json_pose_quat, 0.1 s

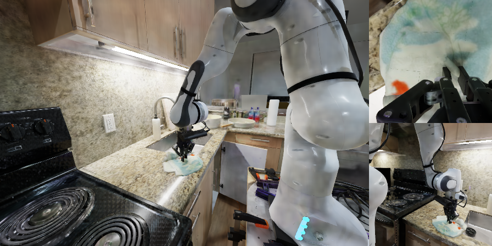R 454 -147 29, 1 1 -100, 54 84 1, 15. Camera 164 442 392, 42 -88 -24, -90 -43 -2
{"arm": {"position": [0.454, -0.147, 0.029], "rotation": [0.002, 0.282, 0.959, 0.004], "gripper": 0.015}}

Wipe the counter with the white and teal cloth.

{"arm": {"position": [0.403, -0.182, 0.027], "rotation": [-0.002, 0.270, 0.963, 0.000], "gripper": 0.000}}
